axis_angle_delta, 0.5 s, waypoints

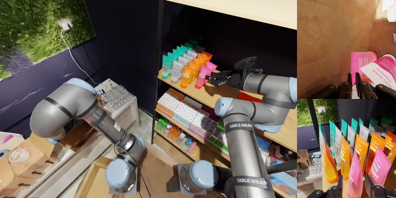R 395 -258 672, 74 51 -44, 57 -82 0, 41. L 246 701 142, -44 23 -87, 81 -31 -49, 11. Camera -92 57 1097, 62 0 -78, 0 -100 0

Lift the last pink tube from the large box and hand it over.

right position: -7.7 12.7 0.4; rotation: 0.02 0.00 1.00 24.9; gripper: 5.5
left position: 1.3 -0.4 -0.2; rotation: -0.33 -0.94 0.00 7.5; gripper: 0.0
